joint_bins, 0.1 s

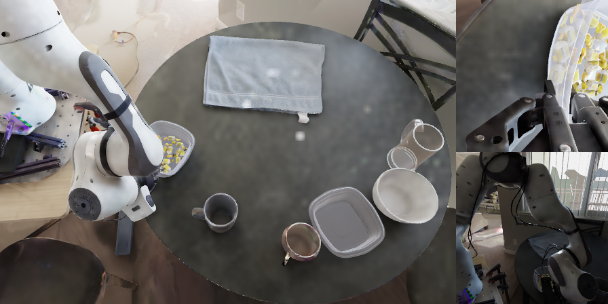R joints -20 36 -21 -127 63 126 -70, 402 -225 30, 22 52 -82, 32 76 57, 15. Camera 586 -590 849, 3 45 -89, 100 -7 0

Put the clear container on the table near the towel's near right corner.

130 120 126 123 127 134 133 44
